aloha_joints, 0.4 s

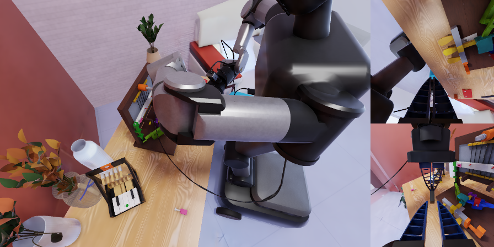R joints -31 -78 85 -124 118 29 79, 262 -57 216, 45 87 -20, 85 -49 -20, 21. L joints -99 39 -90 -88 -63 -73 144, 299 8 215, -29 -10 -95, 85 -48 -21, 4. Camera 220 458 796, 13 -55 -83, -97 -22 -1
[-1.730, 0.680, -1.579, -1.536, -1.094, -1.270, 2.522, 0.04, -0.537, -1.366, 1.477, -2.162, 2.065, 0.510, 1.377, 0.20]

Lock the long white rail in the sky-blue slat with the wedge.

[-1.728, 0.684, -1.571, -1.534, -1.077, -1.268, 2.508, 0.00, -0.538, -1.385, 1.491, -2.170, 2.074, 0.520, 1.384, 0.21]
